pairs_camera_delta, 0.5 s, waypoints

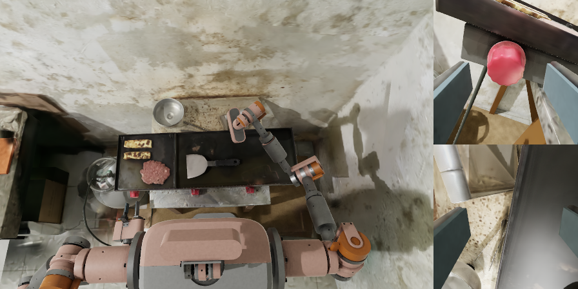R 71 -75 1259, -9 4 100, 22 98 -2, 63. L -401 288 1256, -3 -87 50, 93 -20 -29, 52. Camera 1324, -1 -34 -94

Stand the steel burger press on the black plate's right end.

R: position x=+33 y=-75 z=+25 rotation rx=+3.6 ry=-2.6 rz=-7.6 grip=-1 | L: position x=+0 y=+0 z=+0 grip=+1
